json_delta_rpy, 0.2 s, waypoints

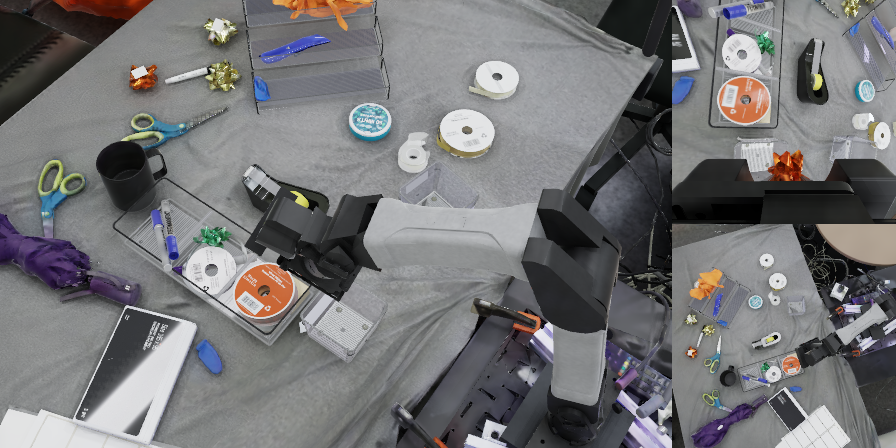R 369 36 156, 40 -30 -87, 5 -94 34, 29. Camera 55 479 1151, 32 -43 -85, -80 -59 0

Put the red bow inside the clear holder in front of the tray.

{"arm": {"position": {"x": -11.4, "y": 10.9, "z": 9.9}, "rotation": {"roll": 2.6, "pitch": -4.3, "yaw": 0.0}, "grip": 0.32}}
